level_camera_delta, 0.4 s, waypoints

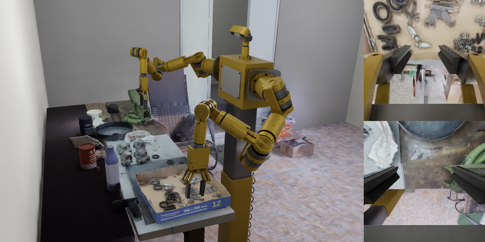R -261 703 2179, -3 100 -4, -34 3 94, 91. L 55 788 1239, -7 100 -3, 92 7 38, 54. Camera 869, 0 34 94, 100 0 0

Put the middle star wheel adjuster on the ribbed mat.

R499498500500500500500 L491564498501500500502
